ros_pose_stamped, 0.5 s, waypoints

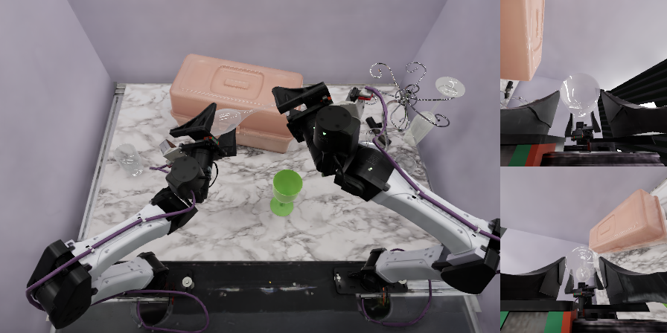R 309 -41 420, 98 17 -11, -2 -45 -89, 68. L 318 109 345, 99 -12 11, -4 46 89, 91. Camera -164 56 955, 50 -2 -87, -2 -100 2
right_pose: {position: {x: 0.3094, y: -0.0414, z: 0.4202}, orientation: {x: -0.663, y: 0.338, z: -0.535, w: 0.401}}
right_gripper: {position: 0.0683}
left_pose: {position: {x: 0.3185, y: 0.1091, z: 0.3446}, orientation: {x: 0.384, y: 0.546, z: 0.352, w: 0.656}}
left_gripper: {position: 0.0910}

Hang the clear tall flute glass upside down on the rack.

right_pose: {position: {x: 0.3094, y: -0.0414, z: 0.4202}, orientation: {x: -0.663, y: 0.339, z: -0.534, w: 0.402}}
right_gripper: {position: 0.0278}
left_pose: {position: {x: 0.2502, y: 0.0870, z: 0.3333}, orientation: {x: 0.419, y: 0.512, z: 0.376, w: 0.648}}
left_gripper: {position: 0.0914}
